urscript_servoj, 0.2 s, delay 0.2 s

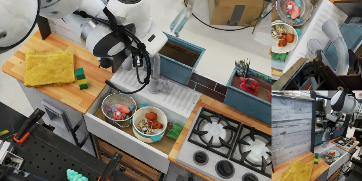R joints 1 39 0 -114 21 167 36, 666 14 199, 27 10 -96, 78 57 28, 50. Camera 138 -318 949, 46 30 -83, 54 -84 0
servoj([0.0209, 0.6742, 0.0082, -1.9891, 0.3696, 2.9224, 0.6295])
rq_move(114)

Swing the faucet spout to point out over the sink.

servoj([-0.0844, 0.6481, 0.0311, -1.9859, 0.0732, 2.8126, 0.1343])
rq_move(113)
